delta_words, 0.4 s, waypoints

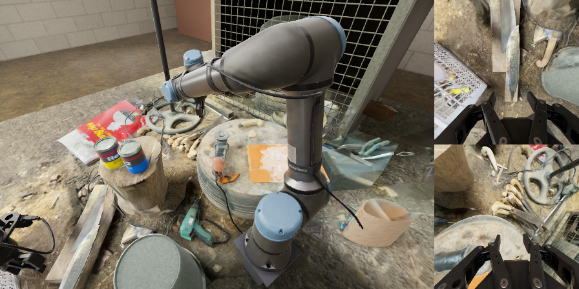R -86 550 882, 1 96 29, 9 -29 95, 56. L -582 687 208, 5 100 -2, 100 -5 3, 74. Camera 919, -1 66 75, 100 1 0

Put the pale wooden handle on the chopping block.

R right 145 down 57 away 74 tipnear 10 ccw 13 tipright 4 close 1 L right 0 open 1
